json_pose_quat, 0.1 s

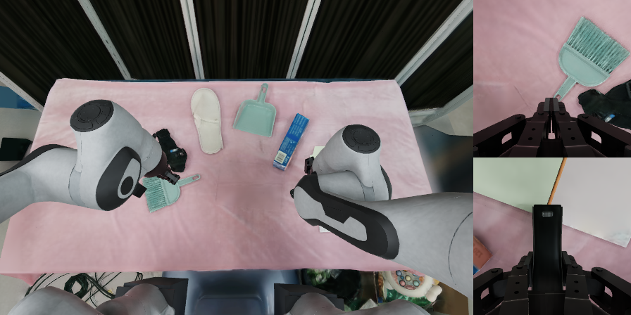R 374 -236 102, 1 0 -100, -91 -42 0, 27. L 354 182 184, 1 -14 -99, 52 84 -11, 1. Camera 147 -9 856, 38 1 -93, 5 -100 1
{"right": {"position": [0.374, -0.236, 0.102], "rotation": [0.000, -0.842, 0.539, -0.003], "gripper": 0.027}, "left": {"position": [0.354, 0.182, 0.184], "rotation": [0.024, 0.271, 0.960, -0.064], "gripper": 0.001}}

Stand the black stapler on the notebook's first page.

{"right": {"position": [0.361, -0.273, 0.107], "rotation": [0.001, -0.826, 0.564, 0.001], "gripper": 0.015}, "left": {"gripper": 0.000}}
